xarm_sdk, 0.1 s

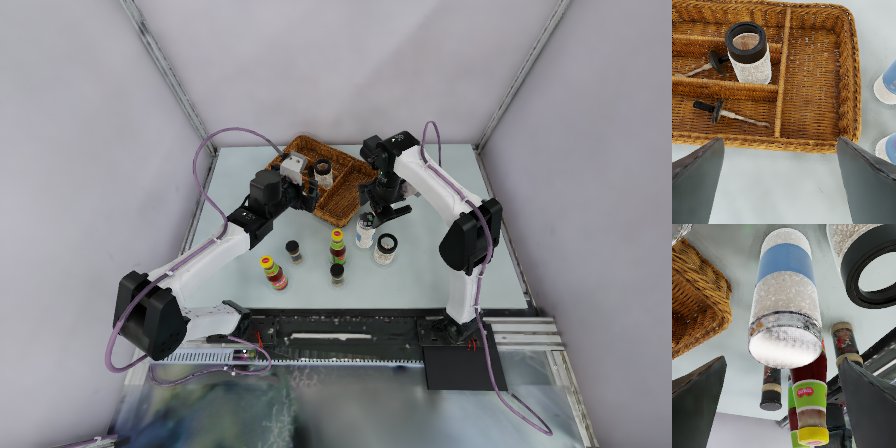R 306 -72 174, 0 0 -100, -93 -38 0, 82. L 364 121 222, 84 -42 -34, -45 -89 0, 81. Camera -119 10 848, 50 3 -87, 1 -100 -2
right.set_servo_cartesian([305.9, -72.4, 173.6, 179.9, 0.3, -67.7])
right.set_gripper_position(812)
left.set_servo_cartesian([364.2, 120.8, 221.7, -179.6, -69.9, -27.3])
left.set_gripper_position(811)

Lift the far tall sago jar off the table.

right.set_servo_cartesian([306.7, -71.6, 171.9, 179.7, 0.3, -67.6])
right.set_gripper_position(816)
left.set_servo_cartesian([363.9, 120.9, 221.6, -180.1, -69.6, -26.8])
left.set_gripper_position(817)
